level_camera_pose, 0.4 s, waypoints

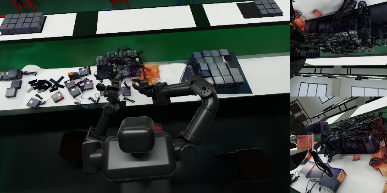R -104 1024 672, -61 47 64, -4 79 -61, 28. L -205 1026 736, 16 38 91, 5 -93 37, 28. Camera 1232, -2 88 48, 100 2 0
R474756418439547564496579439028 L449757434516538591505407537028

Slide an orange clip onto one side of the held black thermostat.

R471752419437547562502581441000 L451755433517540590501409541000
